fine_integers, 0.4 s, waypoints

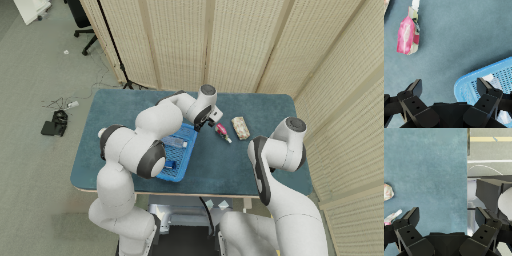R 307 -331 295, -1 0 -100, -100 -1 1, 85. L 537 -39 166, 3 0 -100, -83 55 -2, 85. Camera -88 -5 1255, 48 2 -88, 8 -100 2
30679,-33146,29538,22252,-22093,-36,8490,53662,-3855,16601,-14709,27455,-181,8488

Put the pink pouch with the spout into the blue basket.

30705,-33155,29560,22254,-22095,-32,8492,57661,-14975,12957,-11278,29332,21,8500
